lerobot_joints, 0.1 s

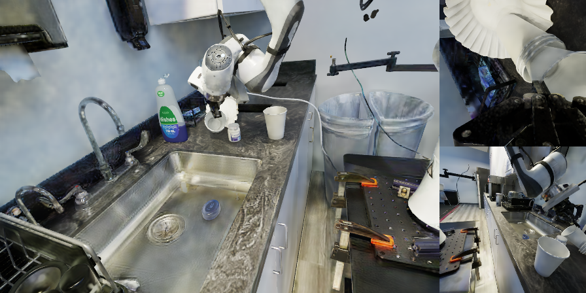R joints 16 29 -36 -114 -81 163 28, 663 -253 275, 42 -64 -64, -35 53 -77, 2. Camera 275 538 569, 39 -80 -46, -92 -37 -14
{"j1.pos": 15.8, "j2.pos": 29.1, "j3.pos": -36.4, "j4.pos": -114.3, "j5.pos": -80.7, "j6.pos": 162.7, "j7.pos": 28.2, "grip.pos": 3}

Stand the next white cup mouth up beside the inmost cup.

{"j1.pos": 17.5, "j2.pos": 26.5, "j3.pos": -29.3, "j4.pos": -113.0, "j5.pos": -59.6, "j6.pos": 147.5, "j7.pos": 18.6, "grip.pos": 2}
